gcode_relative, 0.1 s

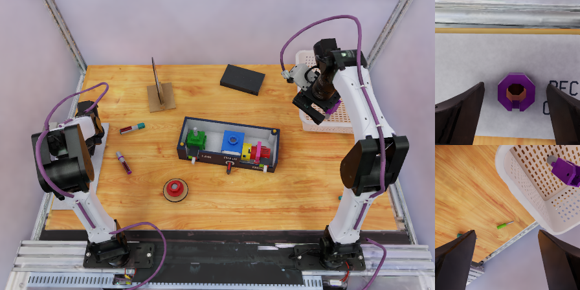R 391 -295 206, 25 -2 -97, 75 -62 21, 73. L 321 495 31, -1 70 -71, 100 3 1, 73. Camera -171 17 974, 50 1 -87, 1 -100 0

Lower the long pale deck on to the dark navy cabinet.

T1 G91 G1 X0.0 Y0.0 Z0.0 A0.0 B0.0 C0.0 S73.0
T2 G91 G1 X0.0 Y0.0 Z0.0 A0.0 B0.0 C0.0 S73.7
